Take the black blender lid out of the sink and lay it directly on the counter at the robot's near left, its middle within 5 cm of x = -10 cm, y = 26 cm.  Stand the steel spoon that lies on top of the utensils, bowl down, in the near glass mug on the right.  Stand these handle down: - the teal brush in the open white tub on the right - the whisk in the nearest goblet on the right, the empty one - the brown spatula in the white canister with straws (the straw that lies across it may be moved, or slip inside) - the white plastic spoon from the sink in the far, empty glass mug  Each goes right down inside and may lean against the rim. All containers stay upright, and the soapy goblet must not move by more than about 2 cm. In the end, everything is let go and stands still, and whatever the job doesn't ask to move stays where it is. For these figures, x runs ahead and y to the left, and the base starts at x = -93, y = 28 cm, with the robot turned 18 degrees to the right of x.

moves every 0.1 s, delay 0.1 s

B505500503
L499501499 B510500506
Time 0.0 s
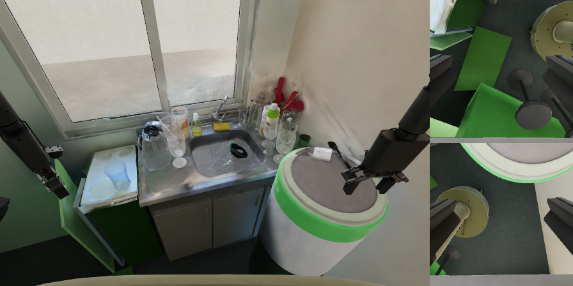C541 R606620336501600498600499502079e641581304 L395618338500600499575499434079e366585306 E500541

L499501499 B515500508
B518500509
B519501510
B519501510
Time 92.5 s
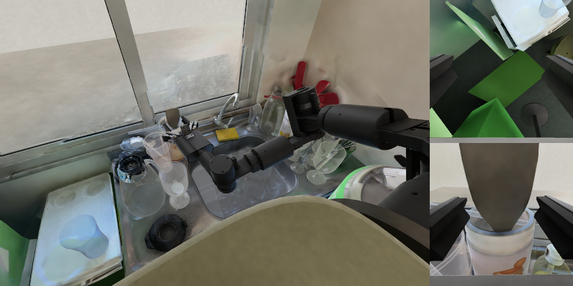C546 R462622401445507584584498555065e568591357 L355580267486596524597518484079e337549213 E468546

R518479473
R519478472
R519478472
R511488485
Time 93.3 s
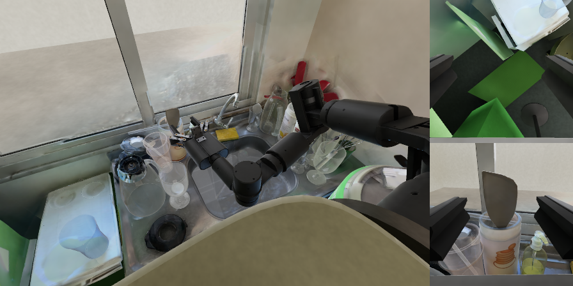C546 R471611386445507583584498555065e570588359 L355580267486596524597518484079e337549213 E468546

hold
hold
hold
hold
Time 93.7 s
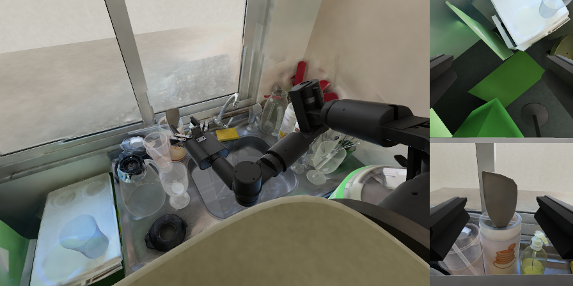C546 R471611386445507583584498555065e570587359 L355580267486596524597518484079e337549213 E468546

hold
hold
hold
hold
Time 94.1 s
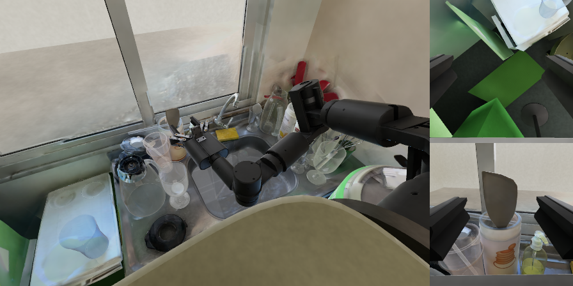C546 R471611386445507583584498555065e570587359 L355580267486596524597518484079e337549213 E468546

hold
hold
hold
hold
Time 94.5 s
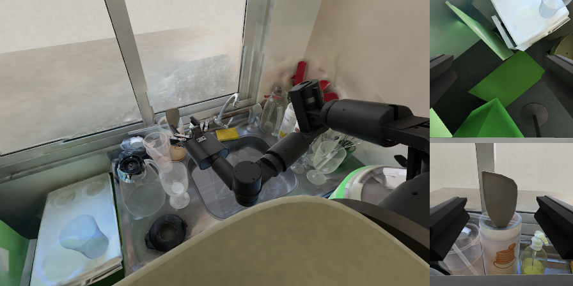C546 R471611386445507583584498555065e570587359 L355580267486596524597518484079e337549213 E468546

done
